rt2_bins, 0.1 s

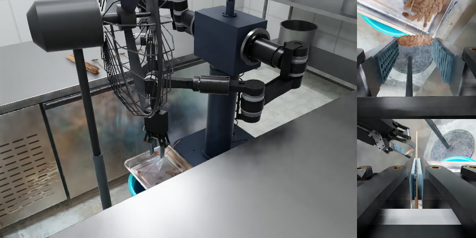R 417 -30 742, 40 68 -61, 31 -73 -61, 1. L 511 166 616, 7 10 -99, -47 88 5, 43. Camera 1024 1099 1522, -46 -69 -56, -83 56 0

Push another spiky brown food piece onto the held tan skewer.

0 128 128 128 128 128 128 255 130 125 131 122 125 132 124
